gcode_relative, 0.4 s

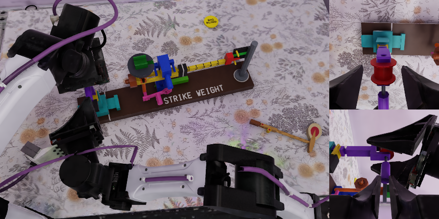R 263 179 196, 96 28 -2, 1 1 100, 14. L 332 184 183, 49 9 -87, 19 -98 0, 57. Camera -47 19 813, 42 -2 -91, -7 -100 -1

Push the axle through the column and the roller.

T1 G91 G1 X0.0 Y0.2 Z0.4 A0.0 B0.0 C0.0 S0.0
T2 G91 G1 X0.4 Y-0.3 Z0.4 A0.0 B0.0 C0.0 S58.0
